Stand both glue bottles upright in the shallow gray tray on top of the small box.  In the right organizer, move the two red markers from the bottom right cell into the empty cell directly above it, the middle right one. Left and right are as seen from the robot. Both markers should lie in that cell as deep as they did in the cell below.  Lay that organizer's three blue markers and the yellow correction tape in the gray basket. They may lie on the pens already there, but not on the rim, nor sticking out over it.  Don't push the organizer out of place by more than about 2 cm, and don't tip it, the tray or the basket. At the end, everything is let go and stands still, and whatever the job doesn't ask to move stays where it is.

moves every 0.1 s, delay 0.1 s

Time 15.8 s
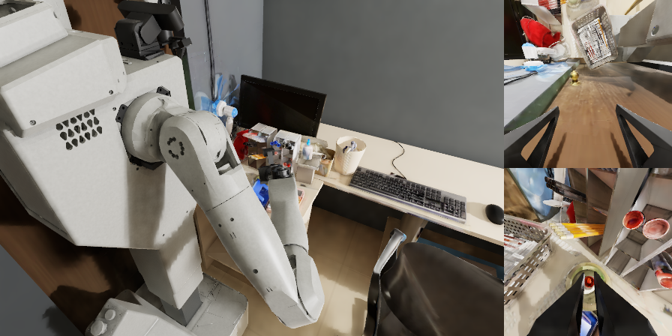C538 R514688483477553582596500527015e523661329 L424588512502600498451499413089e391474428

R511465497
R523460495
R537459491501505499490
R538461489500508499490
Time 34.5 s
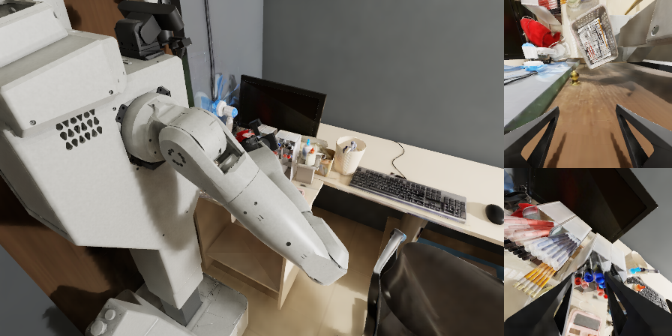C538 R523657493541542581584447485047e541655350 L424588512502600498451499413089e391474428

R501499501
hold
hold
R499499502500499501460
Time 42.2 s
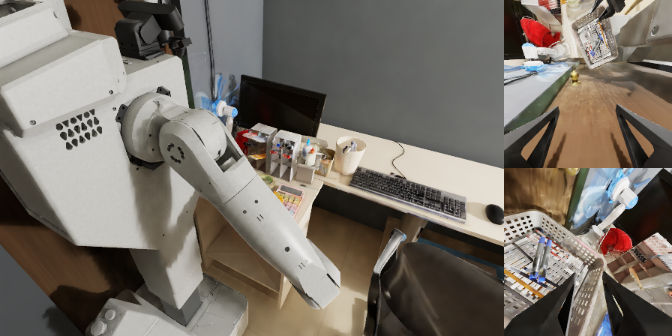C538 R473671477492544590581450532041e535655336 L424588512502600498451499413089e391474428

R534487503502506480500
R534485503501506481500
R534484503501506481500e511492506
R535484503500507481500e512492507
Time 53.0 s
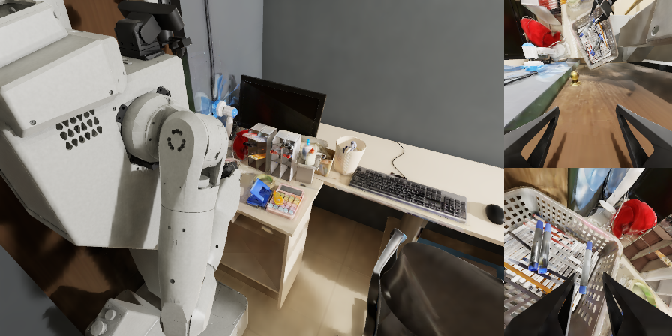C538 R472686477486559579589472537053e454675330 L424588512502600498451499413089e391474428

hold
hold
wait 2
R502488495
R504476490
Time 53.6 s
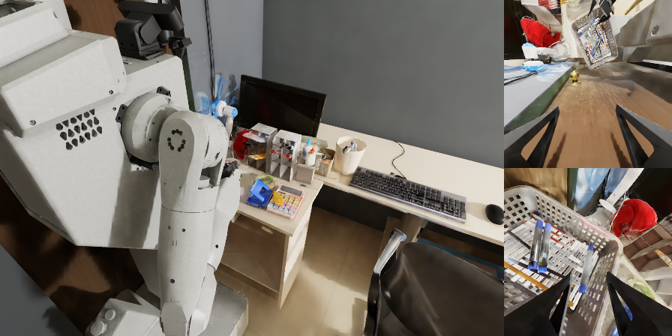C538 R472686476485560578589473537054e455675330 L424588512502600498451499413089e391474428

R515477485498501501500
R528487481495502502500
R528495483495502502500
R526498484495501503500e508501500
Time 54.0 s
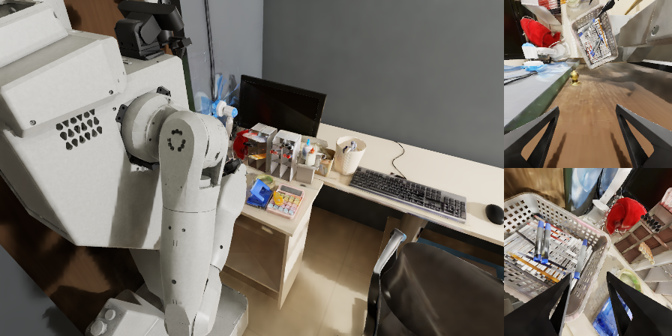C538 R482679469486564576590477536054e459675329 L424588512502600498451499413089e391474428

R527499483494501504500e507501502
R530499484494502503500
R530500484495502502500
R531500483495501502500e512501500
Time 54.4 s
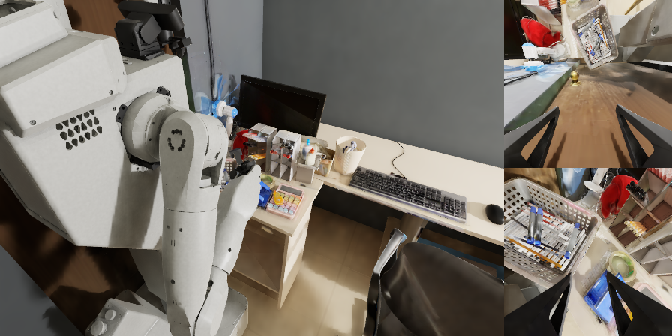C538 R492680462484569570592485536054e463675328 L424588512502600498451499413089e391474428

R530501483494502502500e509502502
R530501484495502502500
R529501483495502502500
R530503482495502502500
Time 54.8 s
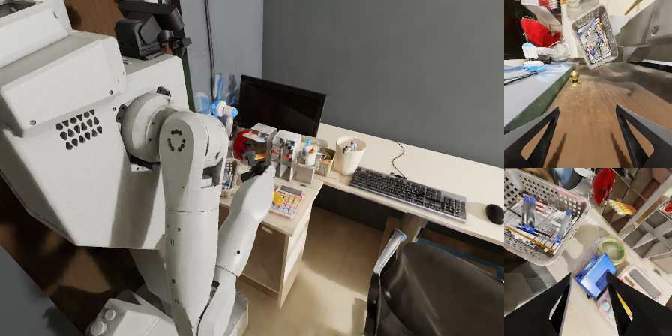C538 R504680455482574565593491535054e468675328 L424588512502600498451499413089e391474428

R531503482494502501500e512500501
R529503481494501502500e510501503
R530502484496502501500
R528503484496502501500
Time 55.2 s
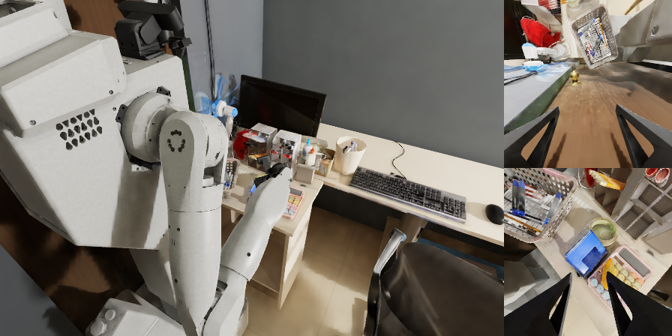C538 R517681447483578560594495532054e473675327 L424588512502600498451499413089e391474428

R523503485496501501500
R521502487497501501500
R516502490497501501500
R511502493
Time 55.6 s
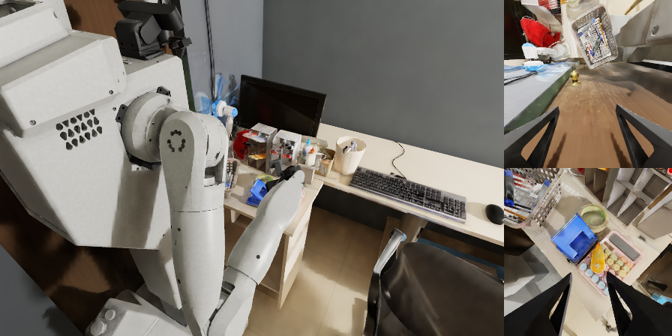C538 R525682441483581556595498531054e478674325 L424588512502600498451499413089e391474428

R508504497
R505507500499500501500
R503509502
R504507503
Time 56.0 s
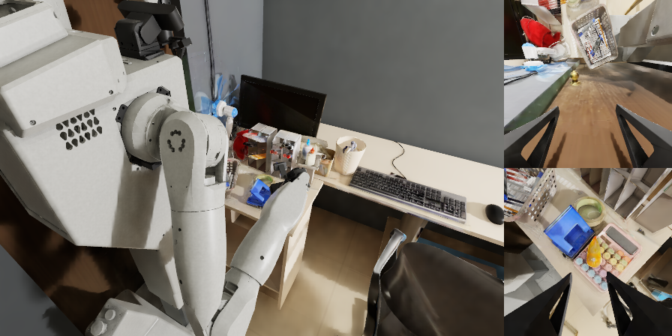C538 R527684440483582555595499530054e479674325 L424588512502600498451499413089e391474428

R503506503
R503506503499500500500
R502505503
R502502502e498503505
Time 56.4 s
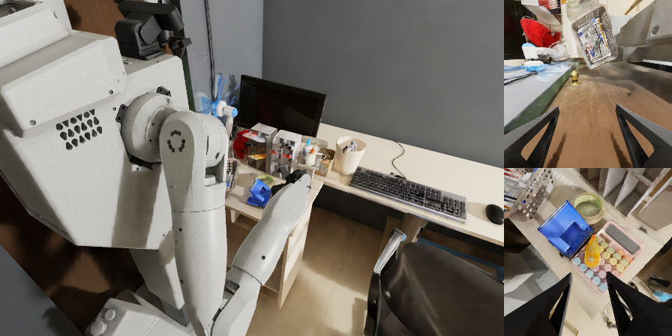C538 R528687441482582554595500531054e479674326 L424588512502600498451499413089e391474428

R502501500e497502504
hold
hold
hold
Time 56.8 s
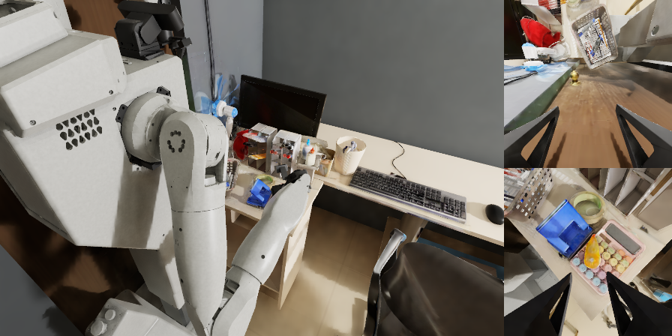C538 R528687441483583554595500531054e479675327 L424588512502600498451499413089e391474428

hold
R501508507
R501515512500501500500
R501512509
R499509508
R500510507
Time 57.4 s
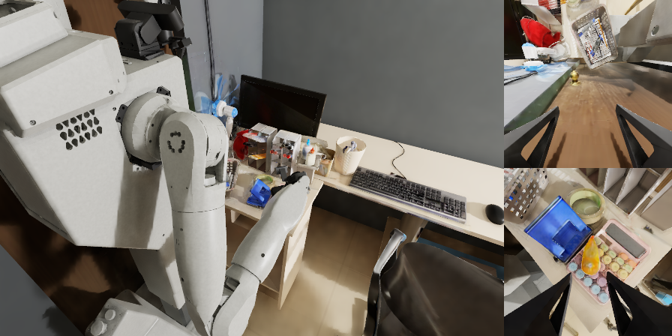C538 R528692444483583554595500530054e478676330 L424588512502600498451499413089e391474428

R500510508e491505511
R498507506e490505510
R498505506
R498505505
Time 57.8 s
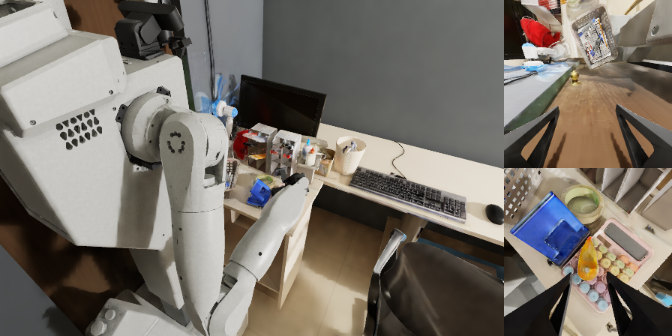C538 R528695447483582554596500529054e476677332 L424588512502600498451499413089e391474428

R499506504
R499506504
R498506505e491504508
R499504503e491504508
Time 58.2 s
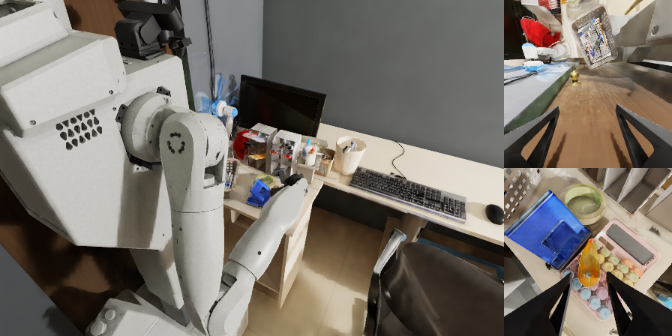C538 R528698448484583554596499530054e474678334 L424588512502600498451499413089e391474428

R499501503
hold
hold
hold
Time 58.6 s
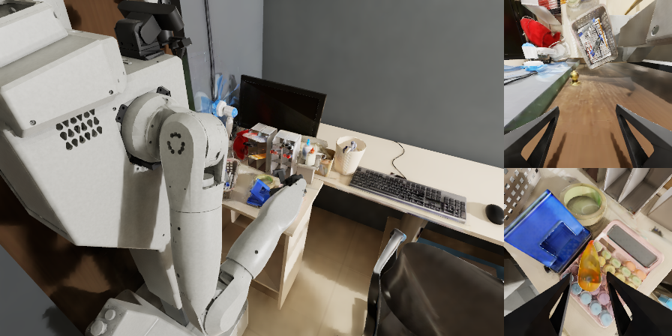C538 R527698449483582554596500529054e473679336 L424588512502600498451499413089e391474428

hold
R501500500500500500460
R500500500500500500460
R500500500500500500460
R500500500500500500465
